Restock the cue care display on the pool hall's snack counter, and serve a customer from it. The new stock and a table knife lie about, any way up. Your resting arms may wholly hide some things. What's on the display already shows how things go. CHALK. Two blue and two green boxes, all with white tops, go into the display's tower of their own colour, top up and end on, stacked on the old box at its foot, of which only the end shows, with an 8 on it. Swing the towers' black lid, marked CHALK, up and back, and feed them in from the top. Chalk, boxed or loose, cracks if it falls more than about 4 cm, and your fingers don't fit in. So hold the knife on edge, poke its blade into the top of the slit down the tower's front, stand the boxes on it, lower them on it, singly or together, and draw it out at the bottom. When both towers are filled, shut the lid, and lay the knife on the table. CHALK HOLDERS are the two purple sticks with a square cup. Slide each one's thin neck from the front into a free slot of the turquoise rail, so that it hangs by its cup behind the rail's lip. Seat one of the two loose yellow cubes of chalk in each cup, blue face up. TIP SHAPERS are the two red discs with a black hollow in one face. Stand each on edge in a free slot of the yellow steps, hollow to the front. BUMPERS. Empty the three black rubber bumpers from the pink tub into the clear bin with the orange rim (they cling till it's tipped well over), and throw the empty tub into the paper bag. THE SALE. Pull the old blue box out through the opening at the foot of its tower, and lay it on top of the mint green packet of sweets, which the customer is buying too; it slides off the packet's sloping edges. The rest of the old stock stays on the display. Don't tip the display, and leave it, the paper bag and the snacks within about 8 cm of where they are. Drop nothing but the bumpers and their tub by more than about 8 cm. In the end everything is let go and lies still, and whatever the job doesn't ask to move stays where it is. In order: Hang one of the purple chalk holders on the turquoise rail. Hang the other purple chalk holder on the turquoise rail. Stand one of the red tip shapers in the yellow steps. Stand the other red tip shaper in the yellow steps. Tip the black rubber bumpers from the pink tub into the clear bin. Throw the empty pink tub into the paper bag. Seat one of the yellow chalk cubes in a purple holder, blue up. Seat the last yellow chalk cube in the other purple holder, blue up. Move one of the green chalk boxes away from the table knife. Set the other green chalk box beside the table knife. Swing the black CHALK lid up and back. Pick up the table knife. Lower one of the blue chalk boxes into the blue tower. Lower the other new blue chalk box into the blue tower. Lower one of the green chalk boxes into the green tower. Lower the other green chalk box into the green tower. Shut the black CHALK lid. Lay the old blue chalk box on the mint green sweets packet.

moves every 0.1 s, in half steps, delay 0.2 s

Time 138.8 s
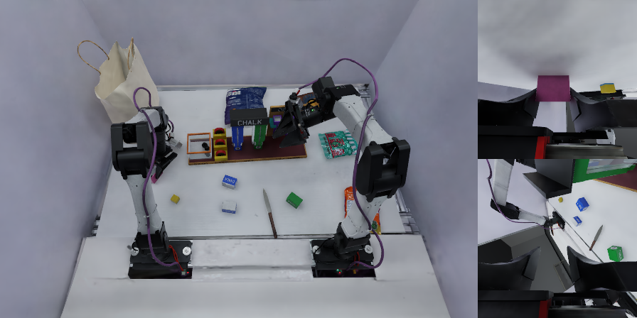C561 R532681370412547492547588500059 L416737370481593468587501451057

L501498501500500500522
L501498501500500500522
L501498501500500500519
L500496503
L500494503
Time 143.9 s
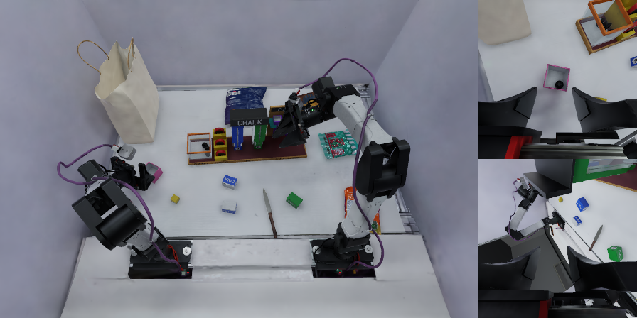C561 R532681370412547492547588500059 L412727365536552577593485467077

L498496507525508501500
L498498507524508503500
L500498506523508501500
L501496504523508501500
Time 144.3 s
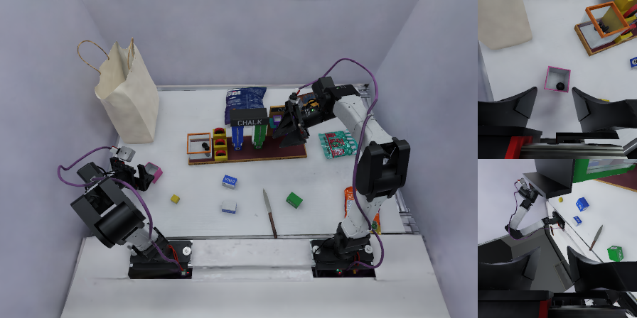C561 R532681370412547492547588500059 L411727365537547580593486465077

L501496504523508501500
L503498503524508503500
L503498503524508503500
L503496503524508503500
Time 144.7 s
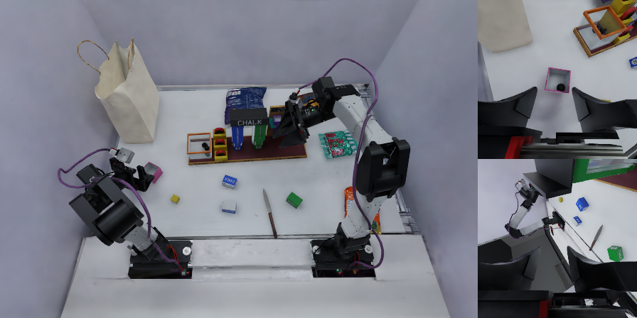C561 R532681370412547492547588500059 L412727366539543581592487463077

L500494503524508503500
L500494503522508504500
L501496501521508503500
L503496500521508503500
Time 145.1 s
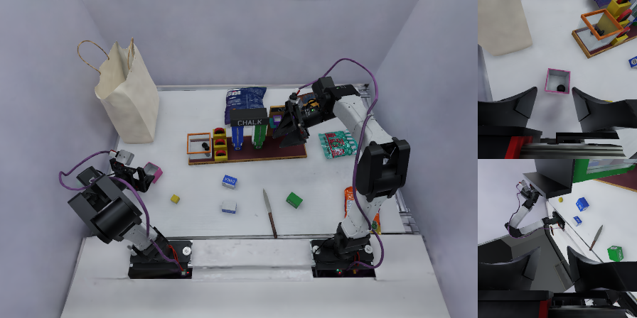C561 R532681370412547492547588500059 L411727366540539583592488462077

L504496499521508503500
L504496499523508501500
L506494498523508501500
L504494499523508501500
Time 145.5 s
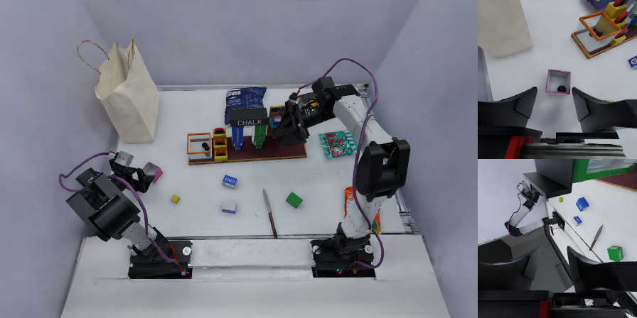C561 R532681370412547492547588500059 L411727366541535584591489460077

L506494498522508504500
L504494499522508504500
L506494498522508504500
L504494496521508503500
